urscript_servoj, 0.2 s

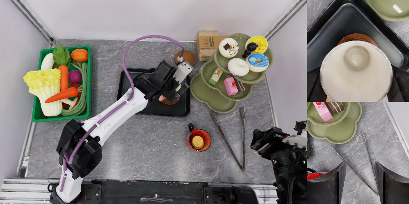R joints -7 35 47 -41 11 6, 221 -359 234, 82 -29 -49, -33 -94 0, 51. L joints -39 130 108 -27 6 8, 437 -72 88, 45 -50 -74, -75 -66 -1, 80. Camera 150 2 766, 31 0 -95, 2 -100 0
servoj([-0.1223, 0.6162, 0.8149, -0.7199, 0.1976, 0.1070]) # right
rq_move(115) # right
servoj([-0.6783, 2.2731, 1.8900, -0.4660, 0.1076, 0.1323]) # left
rq_move(34) # left

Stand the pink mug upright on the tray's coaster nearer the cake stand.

rq_move(117) # right
servoj([-0.6774, 2.2882, 1.8924, -0.4611, 0.1074, 0.1320]) # left
rq_move(74) # left
